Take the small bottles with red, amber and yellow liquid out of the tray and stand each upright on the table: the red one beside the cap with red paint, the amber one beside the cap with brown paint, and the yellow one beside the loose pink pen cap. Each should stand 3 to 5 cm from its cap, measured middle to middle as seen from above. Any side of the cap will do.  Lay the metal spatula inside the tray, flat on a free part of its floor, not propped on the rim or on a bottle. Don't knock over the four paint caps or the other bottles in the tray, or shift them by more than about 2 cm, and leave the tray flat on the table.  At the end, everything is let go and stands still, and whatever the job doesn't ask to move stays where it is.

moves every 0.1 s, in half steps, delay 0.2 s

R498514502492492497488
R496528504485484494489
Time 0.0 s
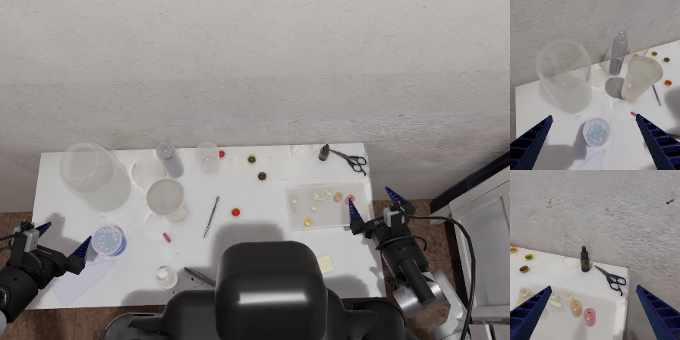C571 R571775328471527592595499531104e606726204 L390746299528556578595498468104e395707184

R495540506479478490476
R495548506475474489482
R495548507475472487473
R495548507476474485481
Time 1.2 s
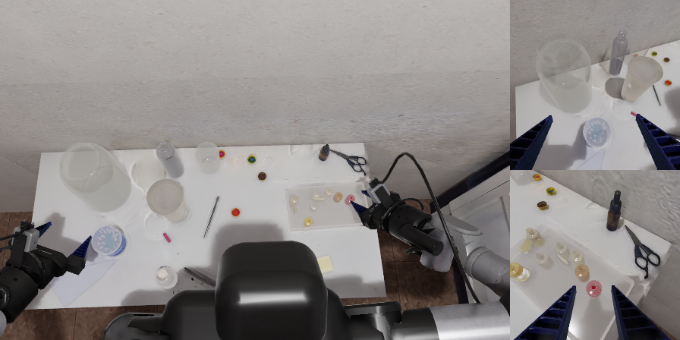C571 R568796330449564558575500566044e619696251 L389746299528556578595498468104e395707184

R500508504496494496500
R498512502494492495500
R496512504495490493500
R498510504496494496500
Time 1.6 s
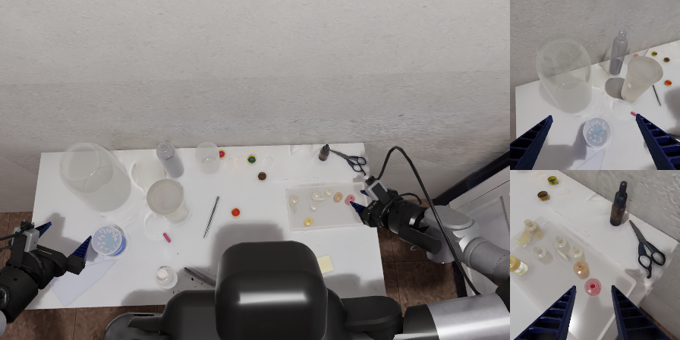C571 R568798331449568552571500570044e618695255 L389746299528556578595498468104e395707184

R498504502
hold
hold
hold
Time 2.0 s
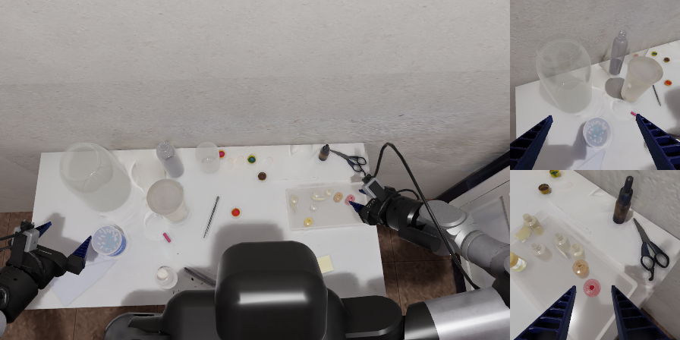C571 R568800332449570549569499572044e617695258 L389746299528556578595498468104e395707184

R494520501
R490540503
R492548503
R498546504
R500534502500500498490
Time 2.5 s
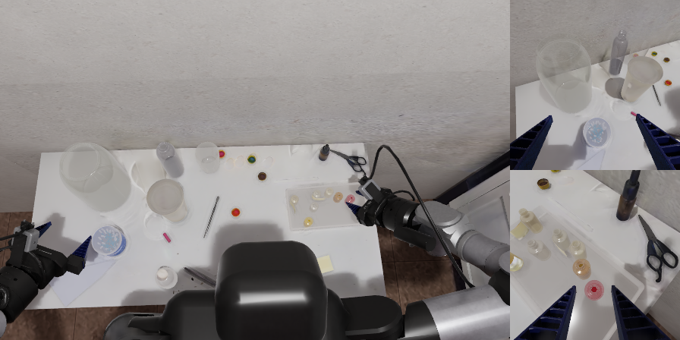C571 R566805332448570549569500573044e617699260 L389746299528556578595498468104e395707184

R502522500500500498490
R502512500500500500473
R502506500500500500478
R500488502500500500488
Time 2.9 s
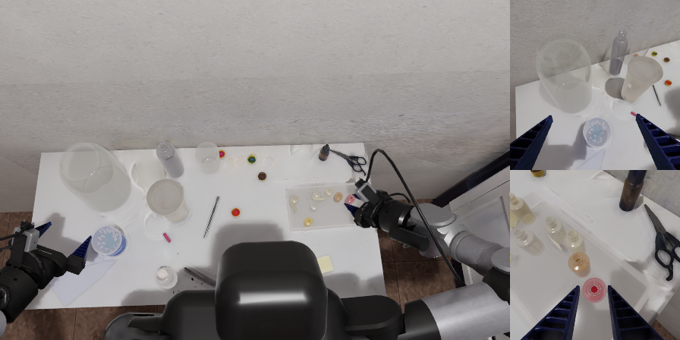C571 R566811332449571549568499573031e617704261 L389746299528556578595498468104e395707184

R500476502500500500490
R500446502500500500490
R500422500500500500490
R498446502
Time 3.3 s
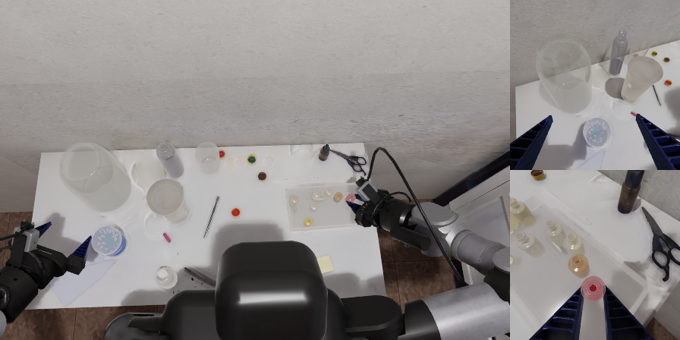C571 R566807332449571549569500573024e617702261 L389746299528556578595498468104e395707184

R496484500
R498500496
hold
hold
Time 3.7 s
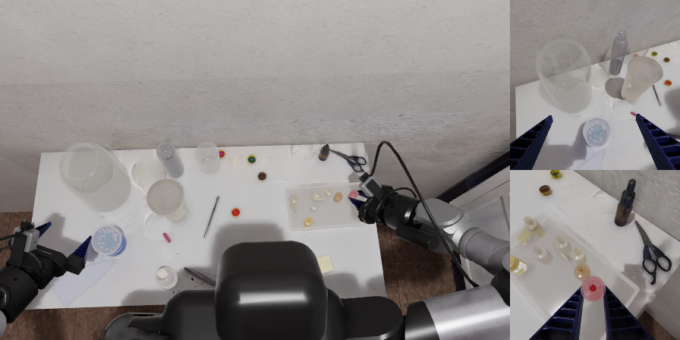C571 R566799332449571549569499573024e617694260 L389746299528556578595498468104e395707184

hold
R475488489
R448478480
R454482483
R453488487
R443490489
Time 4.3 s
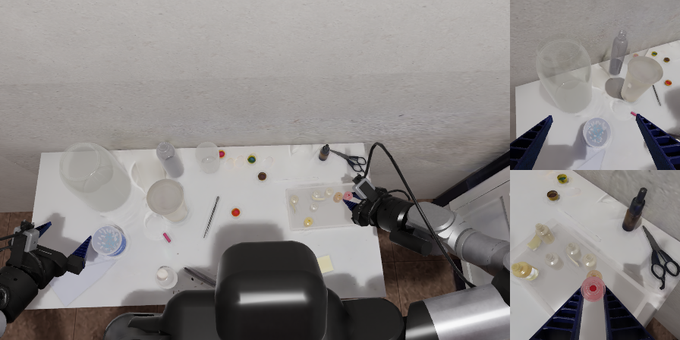C571 R560797330449571549569500573024e616692260 L389746299528556578595498468104e395707184

R421488485
R451494488
R451500490
R440504495
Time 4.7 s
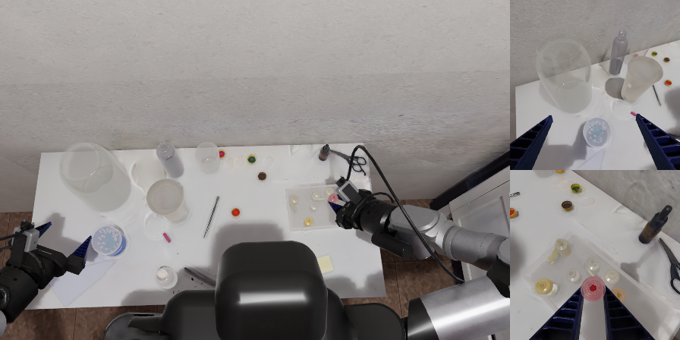C571 R549795328449571549569499572024e614690265 L389746299528556578595498468104e395707184

R421502491
R448498496e494526519
R448502496e496534518
R440508499
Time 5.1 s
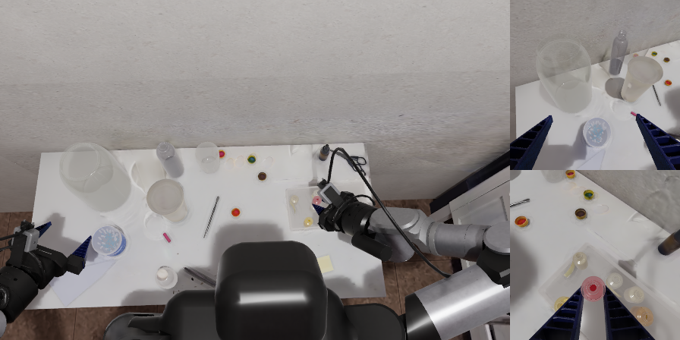C571 R538796327449571549569499573024e611693272 L389746299528556578595498468104e395707184

R420508493
R452504497
R452506499e486538520
R441512501e478552530
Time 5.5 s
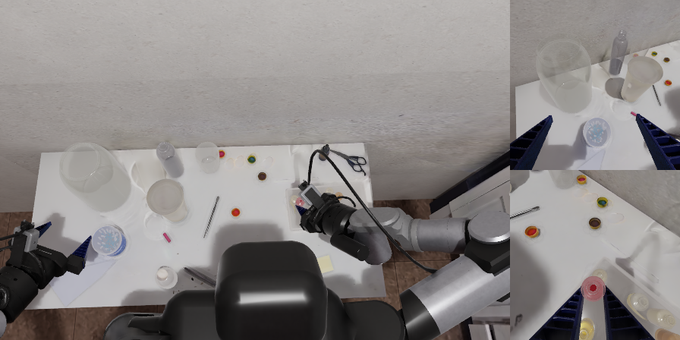C571 R526797326449571549569499573024e608700279 L389746299528556578595498468104e395707184

R434510498
R437512501
R433514502
R447510502
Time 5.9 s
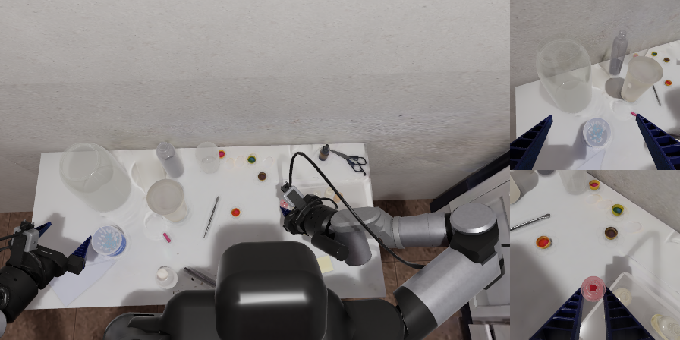C571 R515799326449571549569499573024e603708285 L389746299528556578595498468104e395707184

R449512504
R441518507
R437518505e453548523
R447520506e460546516
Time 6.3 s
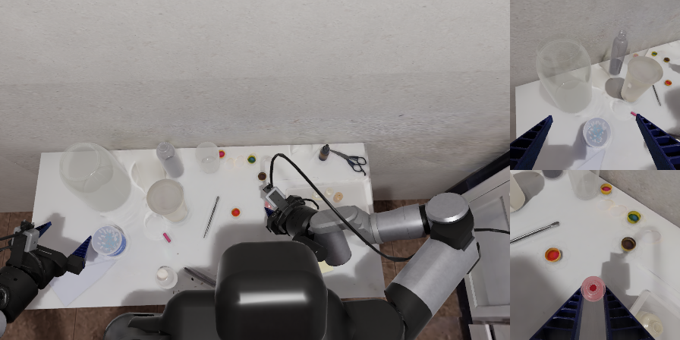C571 R503802326449571549569499573024e595715292 L389746299528556578595498468104e395707184

R457524505
R463526504
R477526505
R486524502
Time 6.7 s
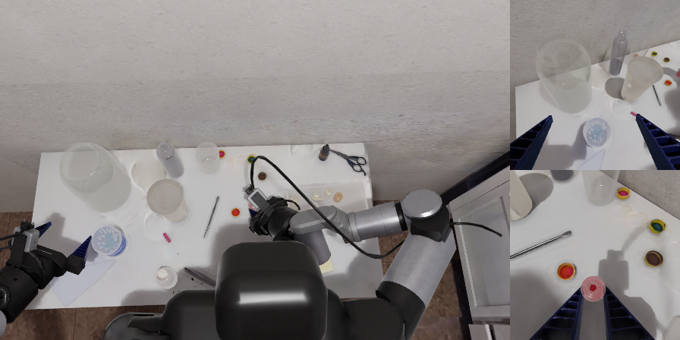C571 R493807327449571549568499573024e586724296 L389746299528556578595498468104e395707184

R494520501
R496516500
R498510500500500500517
R498506498500500500517
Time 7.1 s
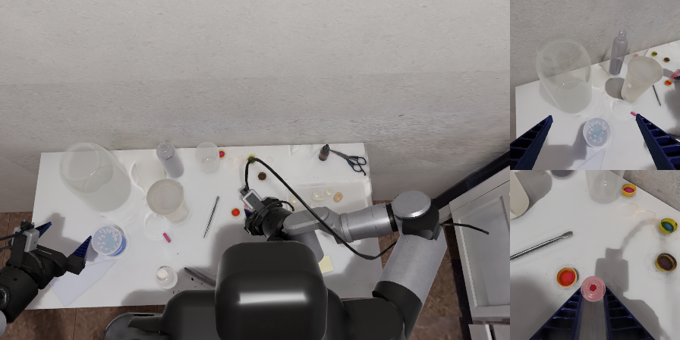C571 R490811327449571549569499573024e583727296 L389746299528556578595498468104e395707184

R498484498498500500512
R500462498
R498430504
R498414502e515458506
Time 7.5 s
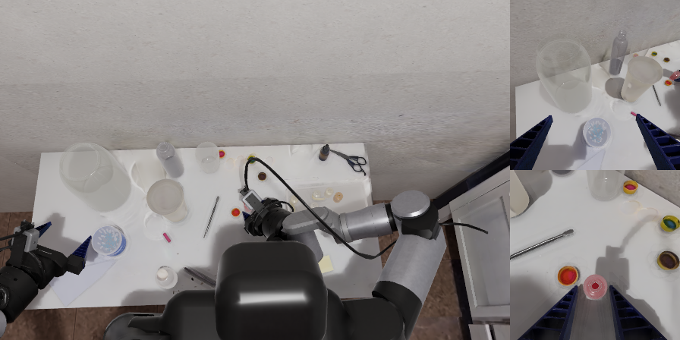C571 R490810327449571548569500573039e583726296 L389746299528556578595498468104e395707184

R496442504e512478499
R496478502
hold
hold
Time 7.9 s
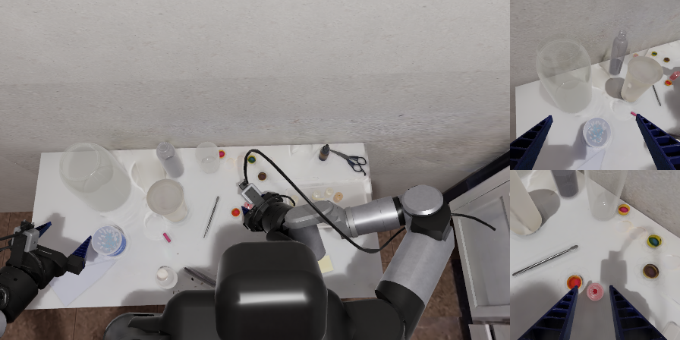C571 R490798327449571548569500573039e585720297 L389746299528556578595498468104e395707184

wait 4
R530500501
R560502505500498498500
R546506501
R544504499496496500500
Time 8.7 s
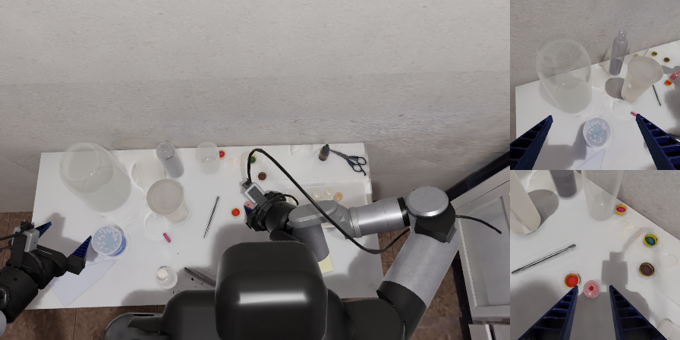C571 R494797328449571549568499573039e588718296 L389746299528556578595498468104e395707184

R559502499496496500500
R580504507498498496500
R542504499
R546502503e529486471
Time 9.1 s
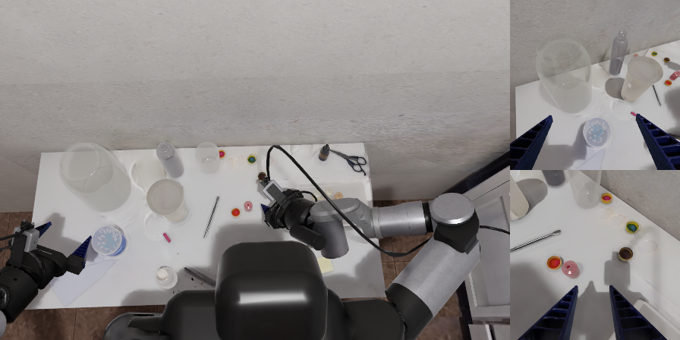C571 R505797329449572547567499575039e597712290 L389746299528556578595498468104e395707184

R558502503498496500500e539478460
R576504507
R548502505
R548504503498500498500
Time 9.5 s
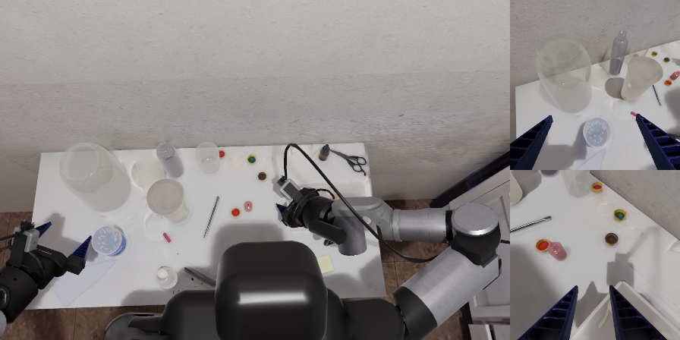C571 R516797329448573545565500576039e604707283 L389746299528556578595498468104e395707184

R560502503498496498500
R579504509498498496500
R548504505
R548504505498498498500
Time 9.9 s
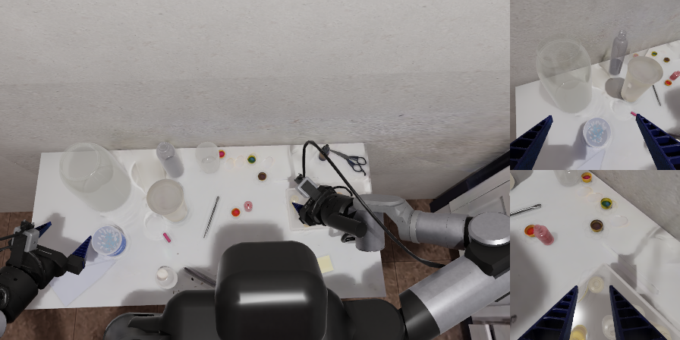C571 R528797330448574543563500578039e609701278 L389746299528556578595498468104e395707184

R560502505
R581504511498498496500e506464481
R548504505
R545504509
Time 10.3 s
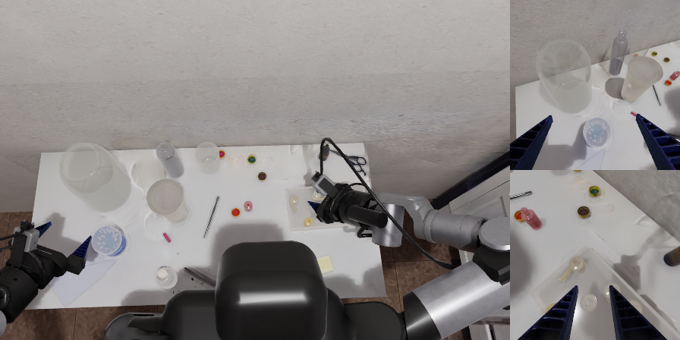C571 R539798331448575541561500579039e610695274 L389746299528556578595498468104e395707184

R548504505500498500500
R554506506498498498500
R542504505
R530504503
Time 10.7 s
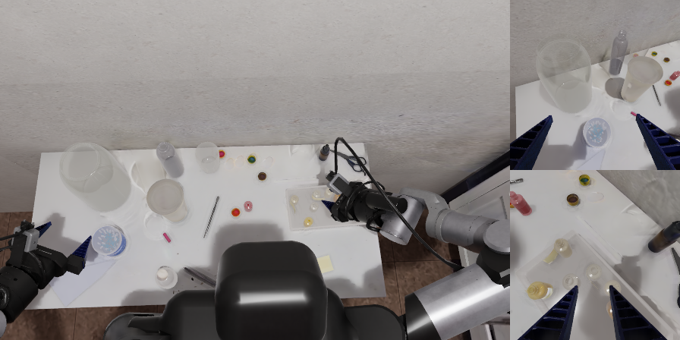C571 R548798332448575541560498580039e611692272 L389746299528556578595498468104e395707184

R528502505e520528470
R526502505498500502500e515522478
R522504504
R516504504
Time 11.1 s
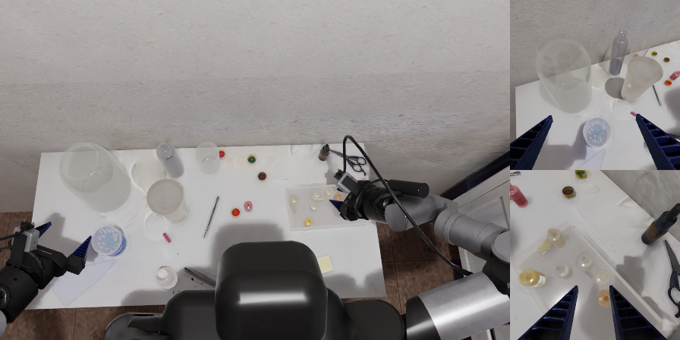C571 R553799332448576539559499581039e614694267 L389746299528556578595498468104e395707184

R516504502
R518502502500500498500
R516502502
R512502501
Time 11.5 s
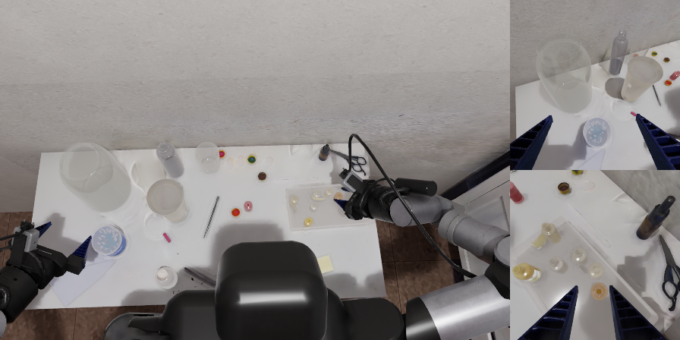C571 R556799333448576538559500581039e615696266 L389746299528556578595498468104e395707184

R508502501
R504502500
hold
hold
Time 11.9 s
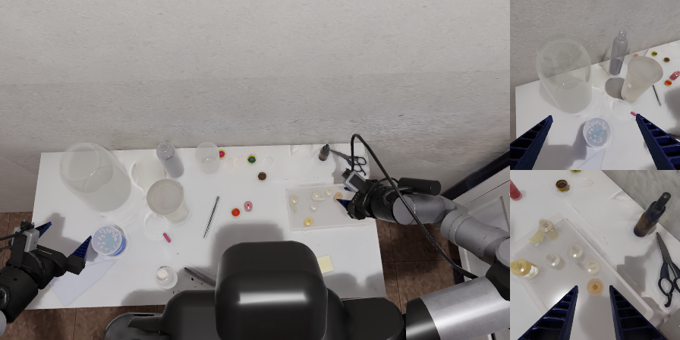C571 R558799333448576538559499581039e615696265 L389746299528556578595498468104e395707184

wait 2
R500520502
R495540506
R494548501498498500500
R498546502
R500534502500500502495e502538498
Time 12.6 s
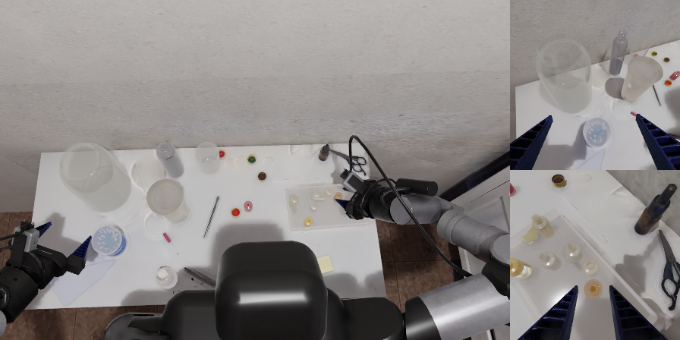C571 R558804334448577538559499581039e615699267 L389746299528556578595498468104e395707184

R500522502500500502495e503532492
R500510502500500500475
R498504502500500500478
R496488502500500500488
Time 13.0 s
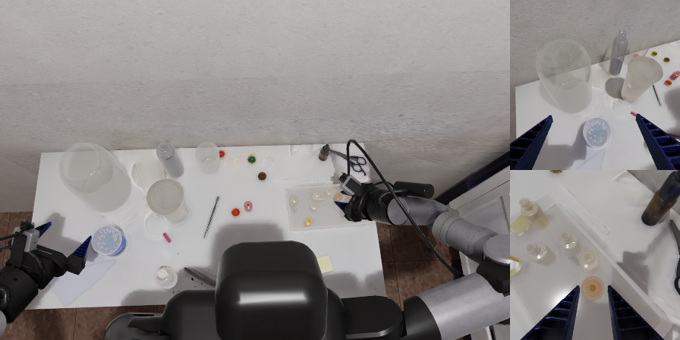C571 R558811334448577538558500581031e614705267 L389746299528556578595498468104e395707184

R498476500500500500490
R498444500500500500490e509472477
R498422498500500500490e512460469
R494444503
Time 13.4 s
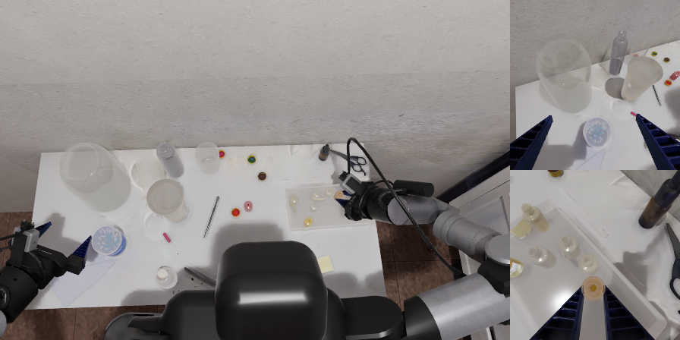C571 R558807334448577538559500581024e615703267 L389746299528556578595498468104e395707184

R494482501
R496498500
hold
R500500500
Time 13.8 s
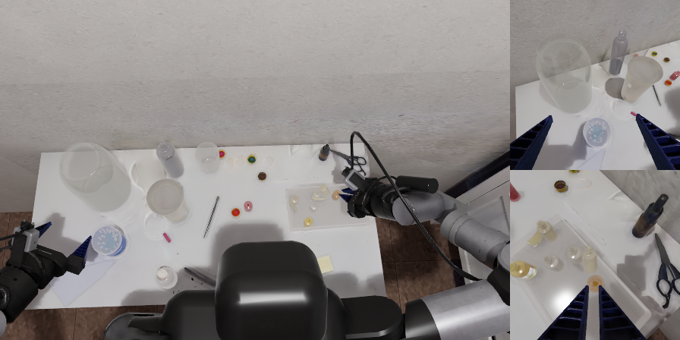C571 R558799334449577538559499581014e616699263 L389746299528556578595498468104e395707184

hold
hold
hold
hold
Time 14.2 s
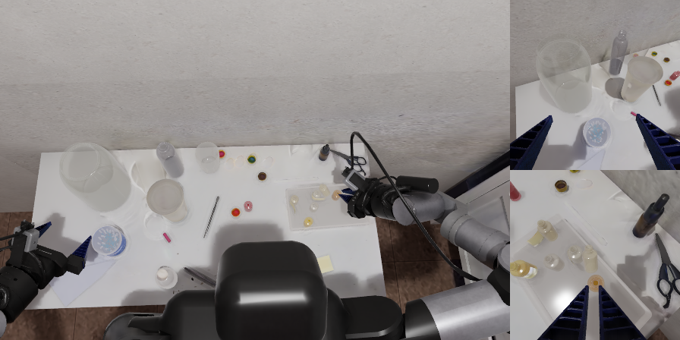C571 R558799334448577538559499581014e616699263 L389746299528556578595498468104e395707184

R496502504500500500525
R493504509500500500525
R491522509500500500515
R495540506
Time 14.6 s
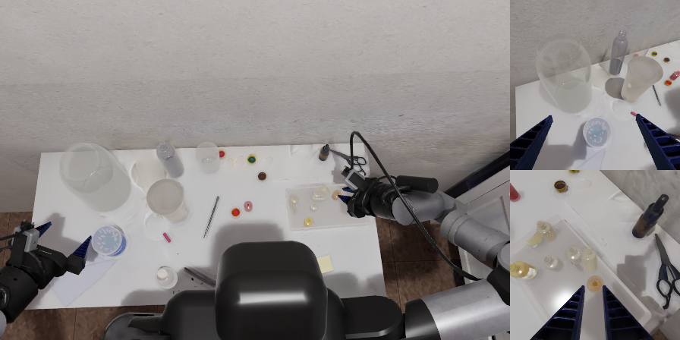C571 R557799335448577538559499581030e616699264 L389746299528556578595498468104e395707184

R498548502
R500550502
R500540500
R500528498
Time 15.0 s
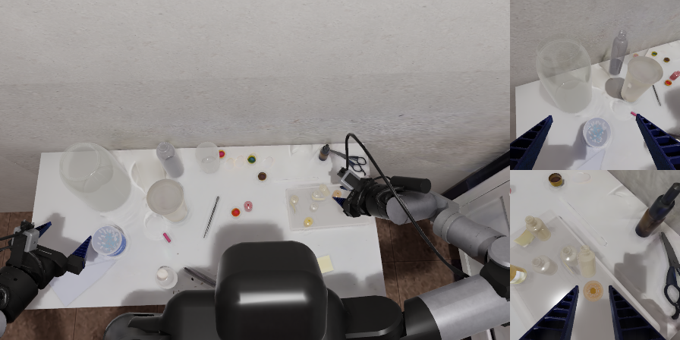C571 R556806336448577538559499581038e615704267 L389746299528556578595498468104e395707184

R500514498500500500475
R500506498500500500475
R500490498500500500485
R500478500500500500490
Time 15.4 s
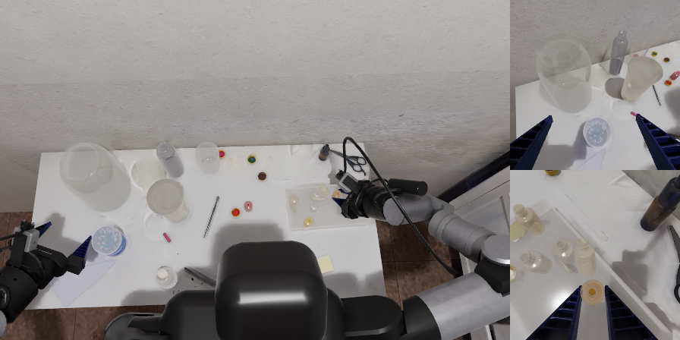C571 R556811336448577538559499581026e614707268 L389746299528556578595498468104e395707184

R500446500500500500490
R498422500500500500490
R498446502e508474481
R496482502e503500490
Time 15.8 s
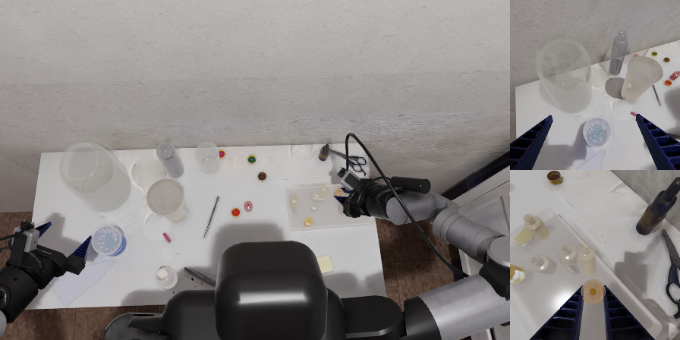C571 R557804336449577538559500581024e615704266 L389746299528556578595498468104e395707184

R498500496
hold
hold
hold
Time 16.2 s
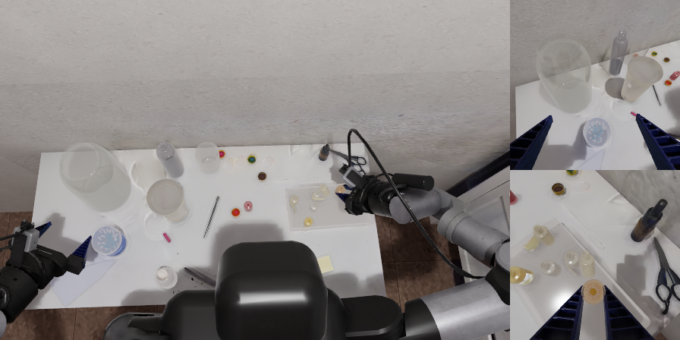C571 R557799336449577538559499581024e616701264 L389746299528556578595498468104e395707184

hold
R475484505
R453468509
R432476514
R428496516
R430504516
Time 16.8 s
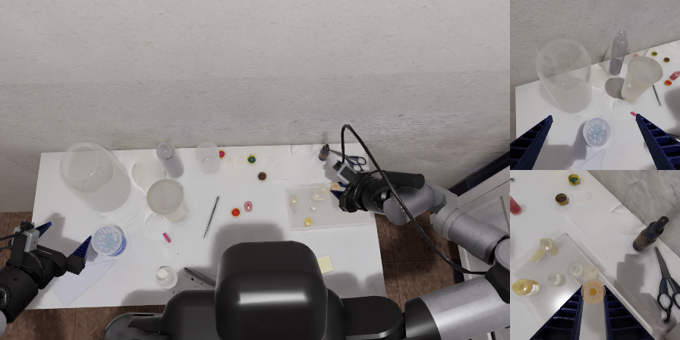C571 R551796338449577539560499580024e615700267 L389746299528556578595498468104e395707184

R432510516
R432516516
R446516514
R448514516
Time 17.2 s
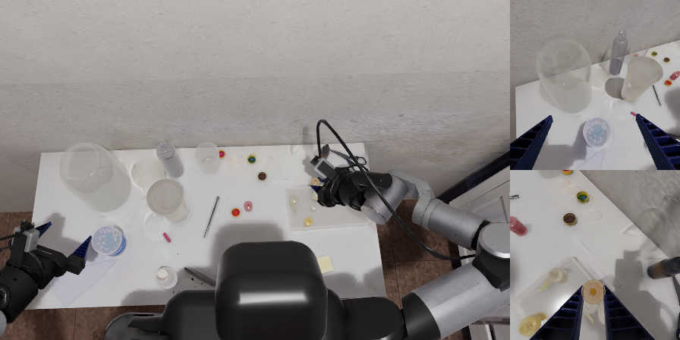C571 R536797341449577538559499581024e610705275 L389746299528556578595498468104e395707184

R439516519
R452512513e477538522
R458512511e478538518
R452520515
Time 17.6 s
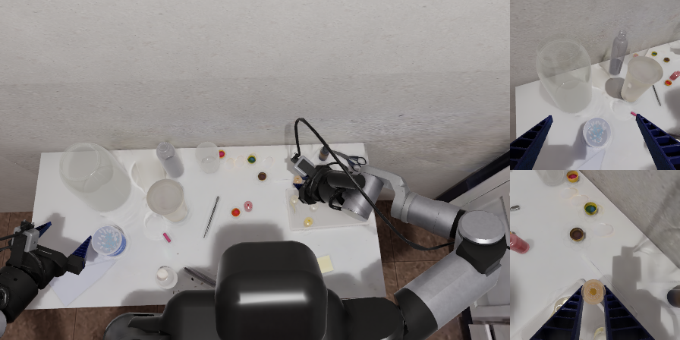C571 R525800344448577538559499581024e605712282 L389746299528556578595498468104e395707184

R444522512
R452524511
R463524508
R469526505
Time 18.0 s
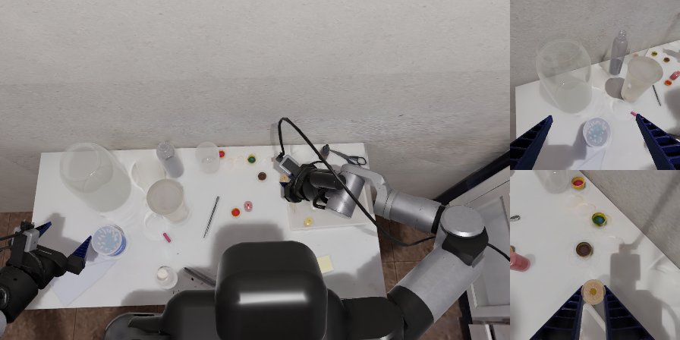C571 R515804346448577538559499581024e599719286 L389746299528556578595498468104e395707184

R483528504
R490528501
R498522500
R498518498
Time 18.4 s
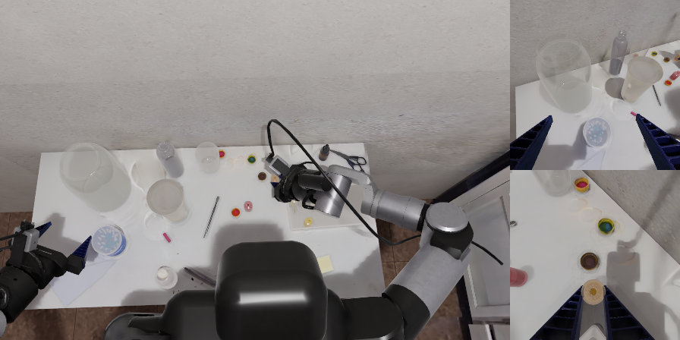C571 R510809348448576538559499581024e595724289 L389746299528556578595498468104e395707184

R500510498498500500517
R500508498498500500517
R500482500500500500512
R498458500
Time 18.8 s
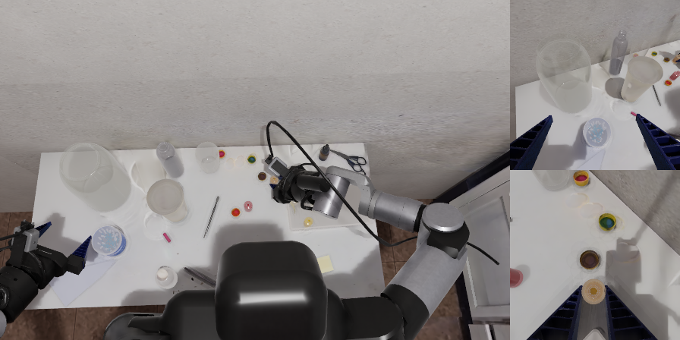C571 R510812347448577538559500581033e594726289 L389746299528556578595498468104e395707184

R498428502
R498412502
R498442502
R498480502e504500496
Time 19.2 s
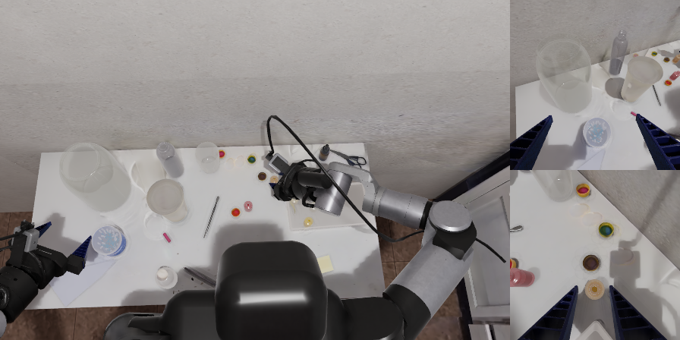C571 R510802347449577538559500581039e596721289 L389746299528556578595498468104e395707184

Re500510496
hold
hold
hold
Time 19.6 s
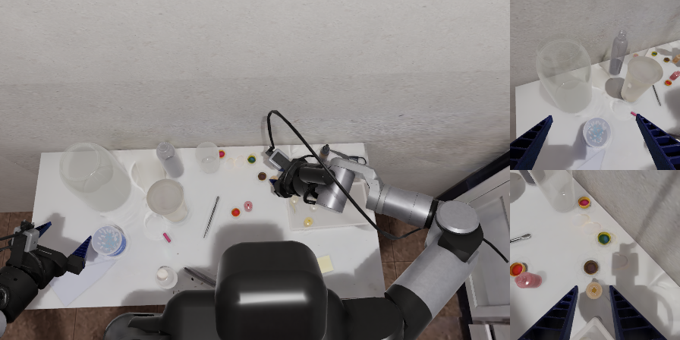C571 R510797348448577538559499581039e597719289 L389746299528556578595498468104e395707184

R515502496495494493500
R533504492489488487500
R555500496486486478495
R561502493485484476495
R563500495483482476492
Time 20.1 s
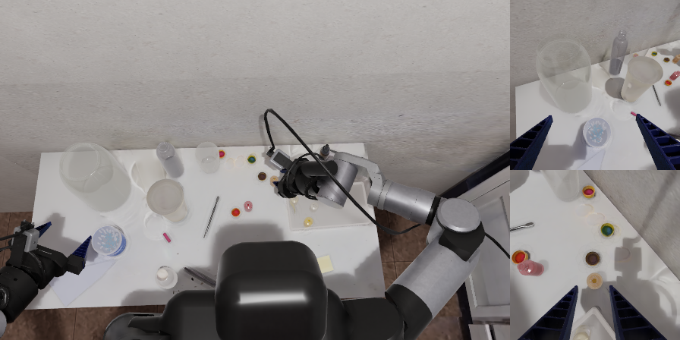C571 R514798345451582530554501584039e597716290 L389746299528556578595498468104e395707184

R563502493481482476495
R559498497482482478493
R559500495480482478495
R559500495480484478492
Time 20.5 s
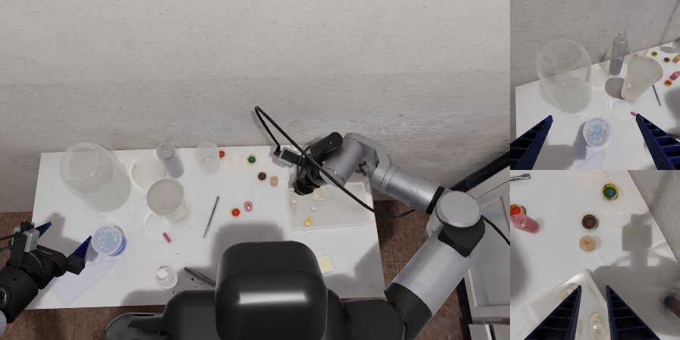C571 R526798343463592512541504591030e594711293 L389746299528556578595498468104e395707184

R551498496482486480495
R534498498487490486500
R529498497491492489500
R529500495491492489500
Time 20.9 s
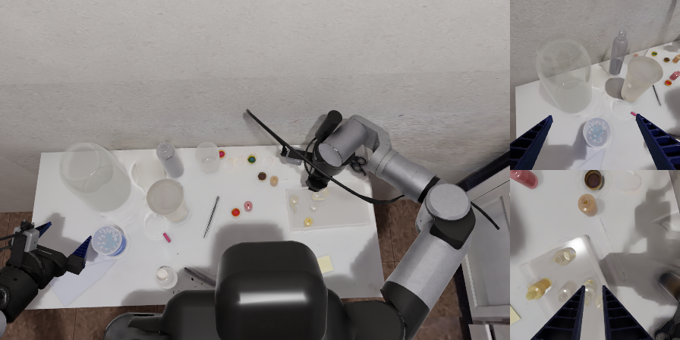C571 R537798341477597496531511594023e589710297 L389746299528556578595498468104e395707184

R525500497493492491500e487508507
R520500498495494493500
R510498499496498496500
R510498501496498496500
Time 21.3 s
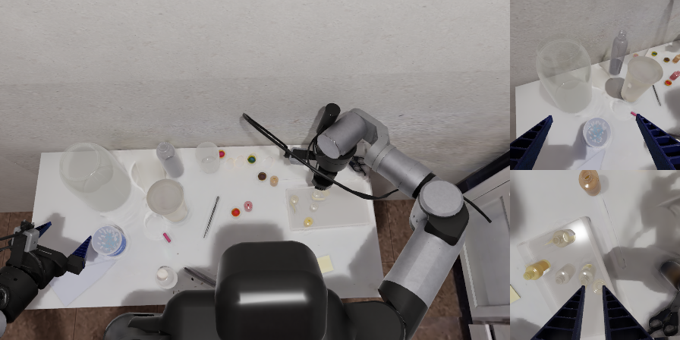C571 R542798340484598489526515595023e586710299 L389746299528556578595498468104e395707184

R512498499497496494500
R514500498497496494500
R514500500499494494500
R514500500498496496500
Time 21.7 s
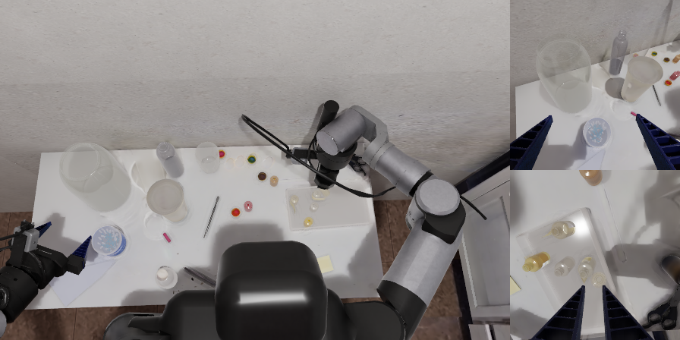C571 R544797340488598486525516595023e585710299 L389746299528556578595498468104e395707184

R506500499
hold
hold
hold
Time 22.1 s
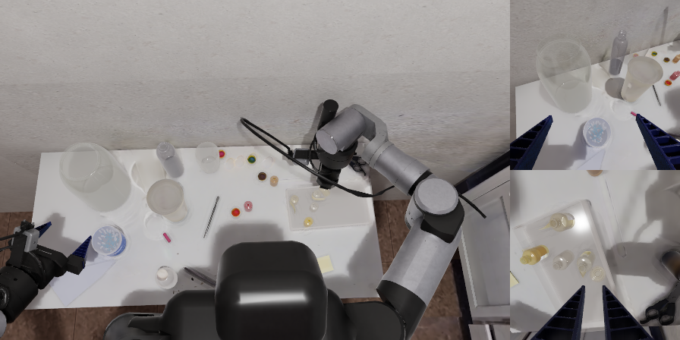C571 R546797340490598485523516596023e584710300 L389746299528556578595498468104e395707184

hold
R500516500
R500530502
R502536500
R502530498
R502522498500500498495
R502516500500500498495
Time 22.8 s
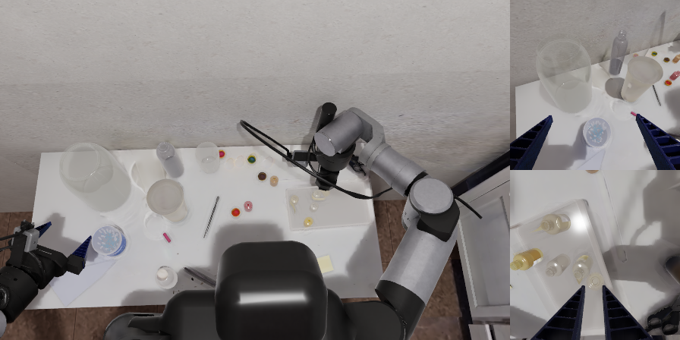C571 R546802340490598485523517596023e583712300 L389746299528556578595498468104e395707184

R500508500500500500479
R502504500500500500481
R500502500500500500489
R500502500500500500489
